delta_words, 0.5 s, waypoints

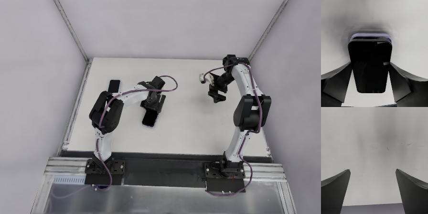R 299 812 542, -39 92 5, 13 0 99, 90. L -47 912 502, 11 96 27, 95 -2 -31, 71. Camera 949, 0 87 49, 100 0 0

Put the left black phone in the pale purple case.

R right 0 open 1 L right 1 down 4 away 1 tipaway 0 close 16
